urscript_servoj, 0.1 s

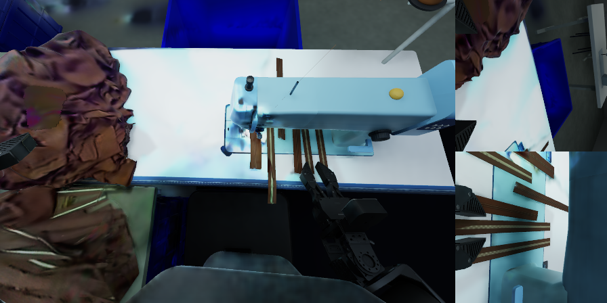R joints 70 -23 9 -142 -9 5 -21, 223 -215 19, 84 3 -55, 4 -100 0, 30. L joints 38 25 80 -147 25 64 -75, 262 442 243, 73 -33 -59, -40 -92 1, 108. Camera 147 27 522, 23 4 -97, 3 -100 -4
servoj([1.2295, -0.3929, 0.1586, -2.4820, -0.1640, 0.0906, -0.3714]) # right
rq_move(183) # right
servoj([0.6552, 0.4278, 1.3990, -2.5631, 0.4398, 1.1225, -1.3021]) # left
rq_move(0) # left

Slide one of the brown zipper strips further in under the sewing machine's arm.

rq_move(179) # right
